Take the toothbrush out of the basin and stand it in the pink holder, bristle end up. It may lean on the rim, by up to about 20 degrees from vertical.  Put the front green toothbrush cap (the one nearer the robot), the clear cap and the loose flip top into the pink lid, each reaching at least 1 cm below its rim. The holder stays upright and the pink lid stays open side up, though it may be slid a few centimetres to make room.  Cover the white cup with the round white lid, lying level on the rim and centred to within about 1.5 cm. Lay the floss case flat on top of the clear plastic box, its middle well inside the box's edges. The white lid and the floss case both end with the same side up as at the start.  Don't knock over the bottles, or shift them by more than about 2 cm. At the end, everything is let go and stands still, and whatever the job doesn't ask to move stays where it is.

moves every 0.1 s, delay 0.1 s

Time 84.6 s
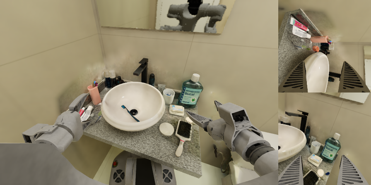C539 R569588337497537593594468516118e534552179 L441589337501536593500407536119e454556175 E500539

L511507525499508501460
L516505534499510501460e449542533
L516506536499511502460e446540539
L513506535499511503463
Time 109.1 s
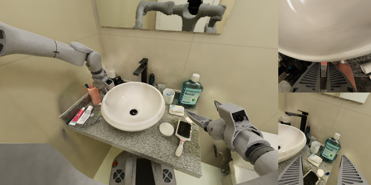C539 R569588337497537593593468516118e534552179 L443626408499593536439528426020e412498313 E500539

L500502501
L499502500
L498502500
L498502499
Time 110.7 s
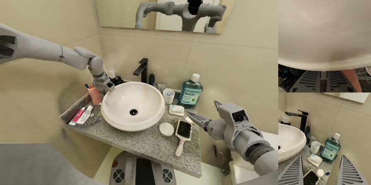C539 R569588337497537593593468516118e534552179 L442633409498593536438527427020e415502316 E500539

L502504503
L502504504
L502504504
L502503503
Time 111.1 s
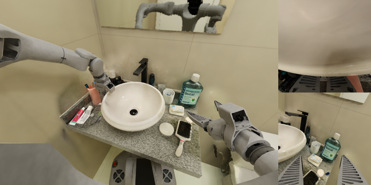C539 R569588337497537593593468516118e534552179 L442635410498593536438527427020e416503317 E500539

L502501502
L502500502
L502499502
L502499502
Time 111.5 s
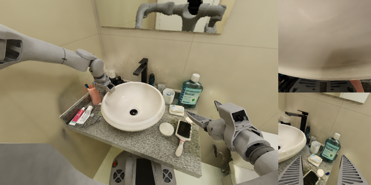C539 R569588337497537593593468516118e534552179 L442635411498593536437527427020e417504317 E500539

hold
hold
hold
hold
L500500500499500499514
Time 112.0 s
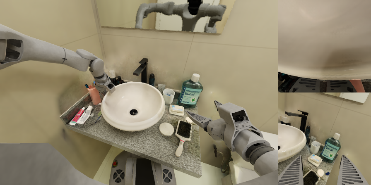C539 R569588337497537593593468516118e534552179 L442635411498593536438527427020e417504317 E500539

L500500500499500499507
hold
L501501498
hold
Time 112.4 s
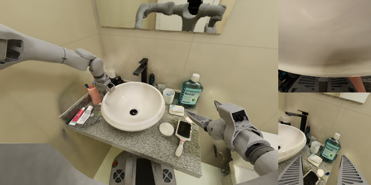C539 R569588337497537593593468516118e534552179 L443635411499593536437527427027e417503317 E500539

hold
hold
L499488495
L499476491
L494470486501506501500
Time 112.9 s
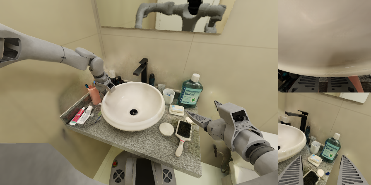C539 R569588337497537593593468516118e534552179 L443630408499594535436526428027e413500314 E500539

L489472482501512502500
L486476481501516502500
L485479481501518502500
L486483480501518502500
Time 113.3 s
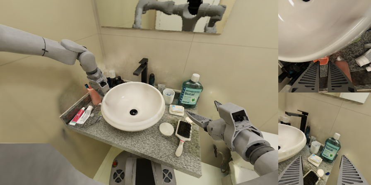C539 R569588337497537593593468516118e534552179 L439623400504594535423525442027e405494308 E500539

L487484481500518502500
L489488481500518502500
L489491482501519502500e483498482
L491496481500519501500e486501485
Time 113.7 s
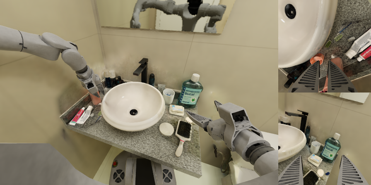C539 R569588337497537593593468516118e534552179 L434618392510594533409522465027e399491301 E500539

L493501481499518501500
L493505483500518502500
L494508483500518503500
L494510482500518502500
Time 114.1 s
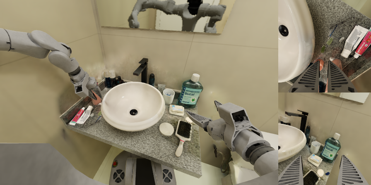C539 R569588337497537593593468516118e534552179 L433620384516594529402520490027e395491297 E500539

L495511483500518502500
L495513482499517503500
L496513483499517502500
L497509488499511501500
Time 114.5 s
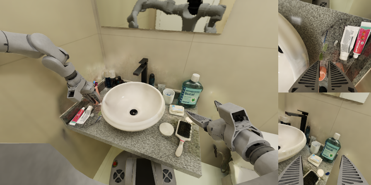C539 R569588337497537593593468516118e534552179 L432624378521595525403517516027e395492297 E500539

L496508490499508502500
L496508490500509502500
L498508489499509501500e497505498
L497506491499508501500
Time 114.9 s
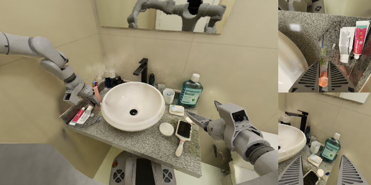C539 R569588337497537593593468516118e534552179 L432626375522595522405516527027e394492297 E500539

L497506492499505501500
L497504494500504501500
L498504494500504501500
L497505494499505501500
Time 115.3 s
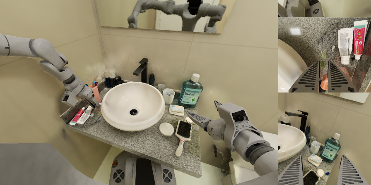C539 R569588337497537593593468516118e534552179 L431628373523595520407515533027e394493296 E500539

L497504495499505501500
L497505495500504501500
L497504496
L498502498
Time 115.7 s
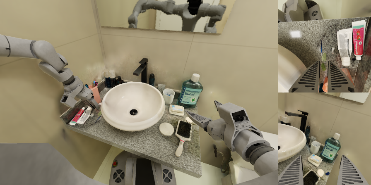C539 R569588337497537593593468516118e534552179 L431629372523595519409514538027e394493296 E500539

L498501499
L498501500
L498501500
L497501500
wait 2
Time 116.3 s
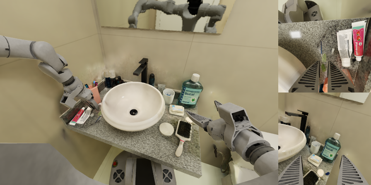C539 R569588337497537593593468516118e534552179 L431629371523596519409514539027e394494297 E500539

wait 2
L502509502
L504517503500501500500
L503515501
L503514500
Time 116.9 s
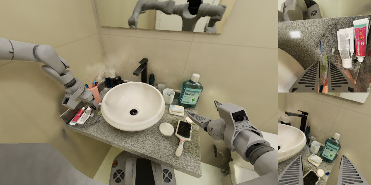C539 R569588337497537593593468516118e534552179 L432633372523595519409514539027e395495298 E500539

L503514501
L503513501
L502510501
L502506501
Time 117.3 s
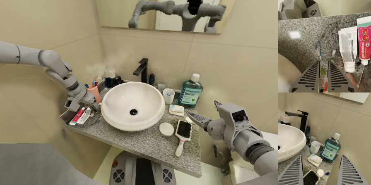C539 R569588337497537593593468516118e534552179 L432638373523595519409514539027e396497300 E500539

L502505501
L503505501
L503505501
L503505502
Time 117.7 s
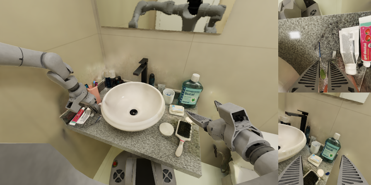C539 R569588337497537593593468516118e534552179 L432640373523596519409514539027e397499302 E500539

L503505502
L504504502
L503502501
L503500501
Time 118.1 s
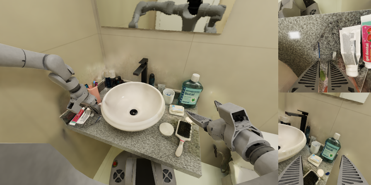C539 R569588337497537593593468516118e534552179 L433642373523596519409514539027e398499303 E500539

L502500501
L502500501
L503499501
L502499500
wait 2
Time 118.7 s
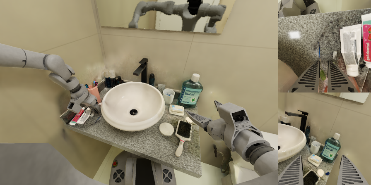C539 R569588337497537593593468516118e534552179 L433642374523596519409514539027e398499302 E500539

L499486499
L497472498499500501500
L490472505498499505500
L485478512497498509500
L484494516496497510500
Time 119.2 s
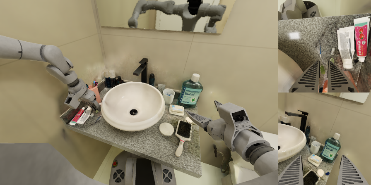C539 R569588337497537593593468516118e534552179 L430632375517597516408510537027e400495303 E500539

L486506515497498508500
L492509507498499505500
L498511502
L499513501
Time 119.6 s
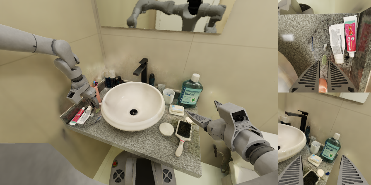C539 R569588337497537593593468516118e534552179 L427635379509599514406504535027e406495309 E500539

L500513501
L500509501
L499507501
L499507502
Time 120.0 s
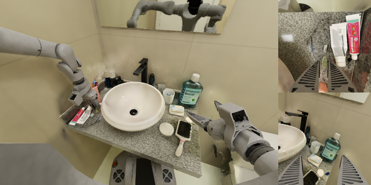C539 R569588337497537593593468516118e534552179 L427639379510599513406505535027e408497311 E500539

L498506502
L498506502
L499506502
L499505502
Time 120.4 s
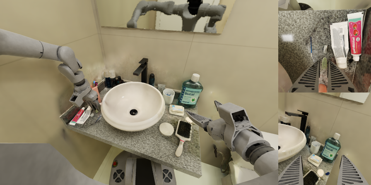C539 R569588337497537593593468516118e534552179 L428641380510599513406505535027e409499311 E500539

L498505502
L498503502
L498501501
L498500501
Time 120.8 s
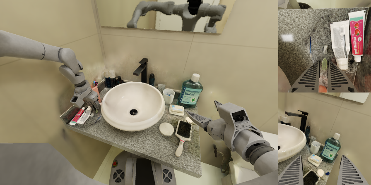C539 R569588337497537593593468516118e534552179 L428642380510599513406505535027e409500312 E500539

L498500501
L498500502
L498500502
hold
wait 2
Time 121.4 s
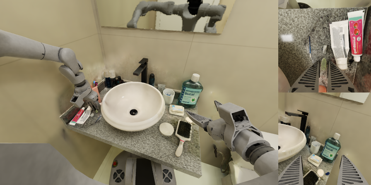C539 R569588337497537593593468516118e534552179 L427642380509599514406504535027e409500312 E500539

hold
L500500500500500500482
L500500500500500500482
L500500500500500500495
hold
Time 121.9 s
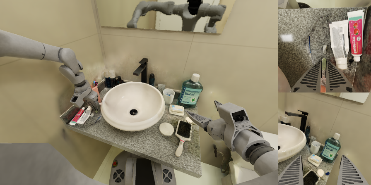C539 R569588337497537593593468516118e534552179 L427642380509599514406504535013e409499311 E500539

hold
L499485498500499500504
L498470497500497500500
L500471501500489500500
L502479505500483500500
L502486505500481500500
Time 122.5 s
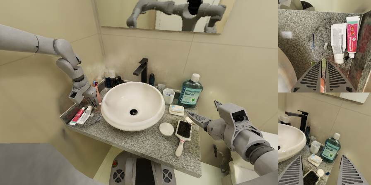C539 R569588337497537593593468516118e534552179 L428632381507599515402504522013e407495309 E500539

L500489506501481500500
L501490508501480500500
L503490508501480500500
L503490508501481500500
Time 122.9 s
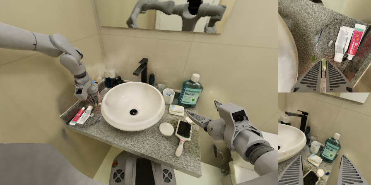C539 R569588337497537593593468516118e534552179 L428628384502598518400503493013e406494309 E500539

L504490507501481500500
L503490507501480500500
L503491507501480499500e497503498
L504491508501480499500e499504500
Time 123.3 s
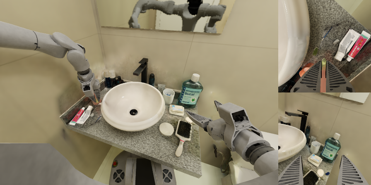C539 R569588337497537593593468516118e534552179 L430623388497598520406504466013e407494309 E500539

L504496505499480500500
L510499512500480500500
L515502519500480500500
L516507521500482500500
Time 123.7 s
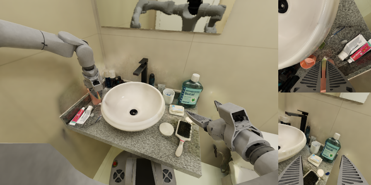C539 R569588337497537593593468516118e534552179 L433622394492598519420505440013e411495312 E500539

L516509520500486500500
L514510516499489500500
L511507510499493500500
L509507507499495500500
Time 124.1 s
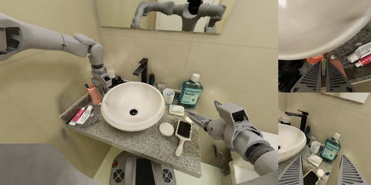C539 R569588337497537593593468516118e534552179 L438625403488598518431505428013e421499318 E500539

L508506506499495500500
L508505505499496500500
L507505504499497499500
L506504502499497499500
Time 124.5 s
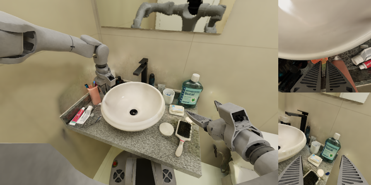C539 R569588337497537593593468516118e534552179 L440626406487598518435505424013e426501320 E500539

L505504501e513498504
L505503501499498500500e514497504
L506498505500498500500
L505500504
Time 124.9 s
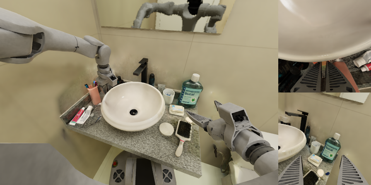C539 R569588337497537593593468516118e534552179 L442627407487598517437505423013e430502322 E500539

L503503501500498499500
L504502498
L503501498
L503501498
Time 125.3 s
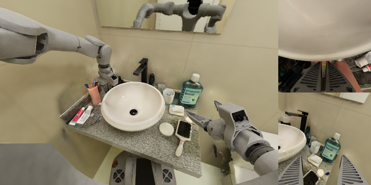C539 R569588337497537593593468516118e534552179 L442627408487598517438505422013e431503322 E500539

L503501498
L502501498
L501501499
L501500499
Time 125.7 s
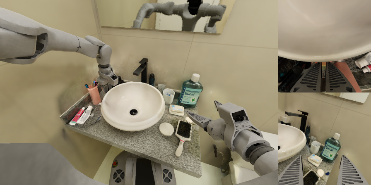C539 R569588337497537593593468516118e534552179 L442628408487598517438505421013e431503322 E500539

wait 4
L500506501
L499511501
L499513500
L499510501
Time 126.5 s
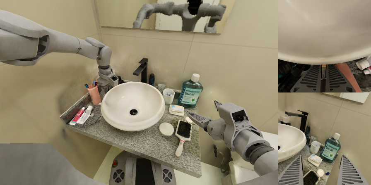C539 R569588337497537593593468516118e534552179 L443631408488598517439506421013e432505323 E500539

L499508501
L499507501
L499506501
L499506501e509503502
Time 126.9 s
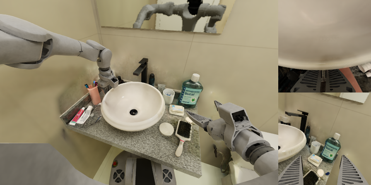C539 R569588337497537593593468516118e534552179 L442633408488598516439506421013e434506323 E500539

L499506501e510503502
L500503503
L500502502
L499503500
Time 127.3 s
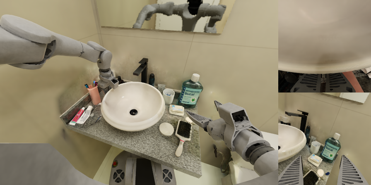C539 R569588337497537593593468516118e534552179 L442635409488598517439506421013e435507324 E500539

L499502499
hold
hold
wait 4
L500500500499500501514
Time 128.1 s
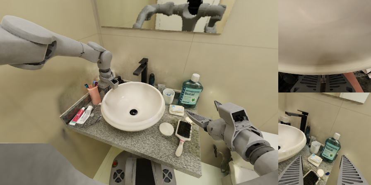C539 R569588337497537593593468516118e534552179 L442635409487598517439506421013e436507324 E500539

L500500500500500501509
hold
hold
L498499502
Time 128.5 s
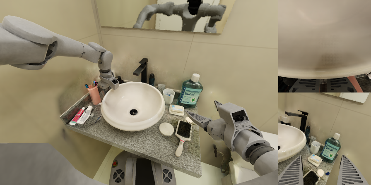C539 R569588337497537593593468516118e534552179 L442635408487598516438505421022e436507324 E500539

L498499502
L501489498
L503478496
L495474485499498499500
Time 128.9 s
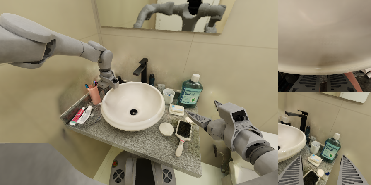C539 R569588337497537593593468516118e534552179 L443631408487598517438505422022e433504322 E500539

L488476474497495498500
L482485470497494497500
L481493470497494497500
L483497472497494497500
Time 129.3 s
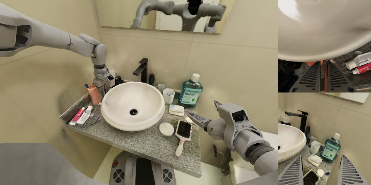C539 R569588337497537593593468516118e534552179 L437626396489599512443503418022e422496318 E500539

L484499471498494498500
L483501468497494498500
L485501471498494497500
L487503473498495497500
